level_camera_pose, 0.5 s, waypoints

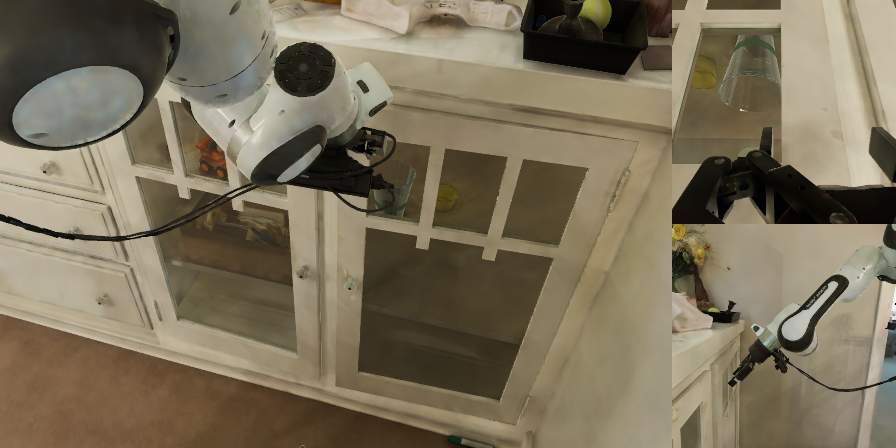R 21 571 789, 16 77 62, -97 1 25, 73. Camera 404, 0 69 73, 100 0 0
R505643447516577562403501525073

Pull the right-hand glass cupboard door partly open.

R508649456517578560404500528074
